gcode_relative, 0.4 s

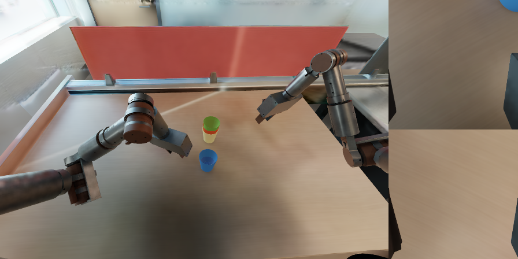R 661 -311 193, 19 23 -95, 46 -88 -12, 43. L 513 50 163, 20 -22 -95, -46 -88 11, 44. Base. Head 0 47. Camera 153 1 678, 67 -3 -74, -2 -100 2

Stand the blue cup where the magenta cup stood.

T1 G91 G1 X0.0 Y0.0 Z0.0 A0.0 B0.0 C0.0 S43.9
T2 G91 G1 X-15.9 Y31.1 Z9.3 A-0.4 B0.2 C0.1 S43.6
M100 (base) 0.0 0.0 0.1
